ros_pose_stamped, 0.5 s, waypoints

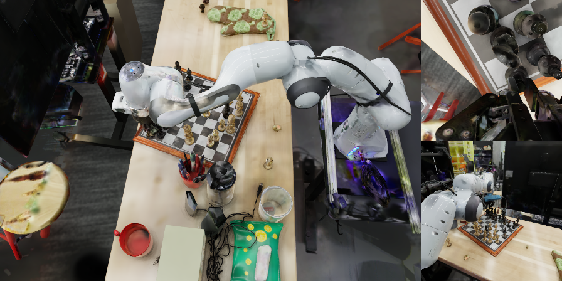R 789 106 57, 4 1 -100, -69 72 -2, 15. Camera 512 661 1101, 4 -45 -89, -100 -7 -1
pose: {position: {x: 0.7889, y: 0.1059, z: 0.0569}, orientation: {x: -0.375, y: 0.927, z: -0.005, w: 0.020}}
gripper: {position: 0.0153}

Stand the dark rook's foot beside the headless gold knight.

pose: {position: {x: 0.7890, y: 0.1121, z: 0.1442}, orientation: {x: -0.372, y: 0.924, z: -0.023, w: 0.088}}
gripper: {position: 0.0003}
